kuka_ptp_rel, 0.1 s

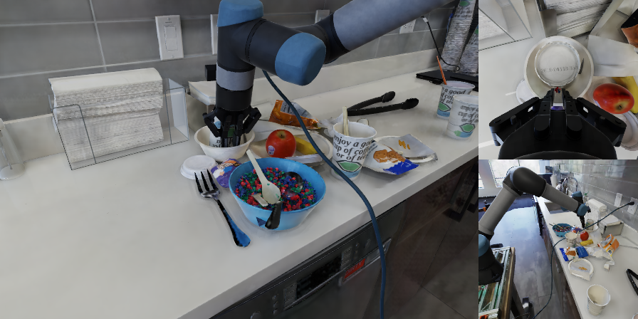R joints -161 -43 75 -134 -98 33, 721 348 63, 25 -6 -97, -26 -97 0, 18. Camera 194 658 361, 73 -47 -50, -54 -84 0

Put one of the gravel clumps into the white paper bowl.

PTP_REL {A1 -0.02, A2 -0.05, A3 0.12, A4 -0.08, A5 0.02, A6 -0.01}
GRIP(24.0)
